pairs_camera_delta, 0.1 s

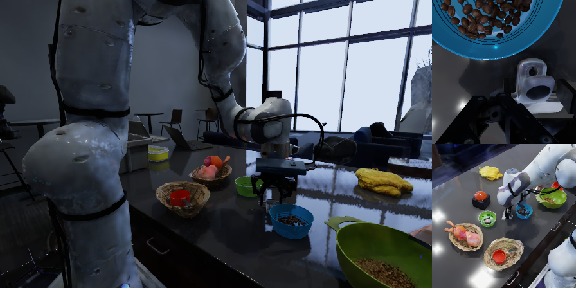R 184 200 704, -1 97 23, -98 -5 19, 57. Camera 370, -2 -98 -21

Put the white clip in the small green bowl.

position x=+0 y=+2 z=-5 rotation rx=-1.4 ry=+0.2 rz=-1.5 grip=-1
